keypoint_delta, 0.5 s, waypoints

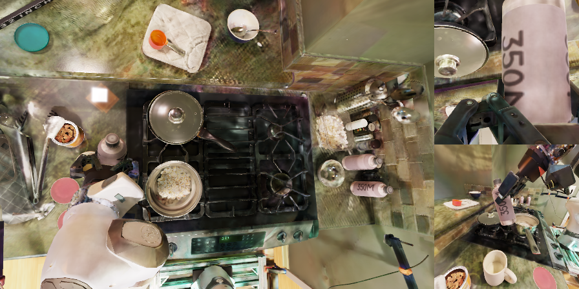R -127 640 58, -2 80 61, -99 -11 11, 65. Camera 929, 22 96 14, 97 -23 0

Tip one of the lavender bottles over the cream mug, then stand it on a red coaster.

R440520522440538416520542416
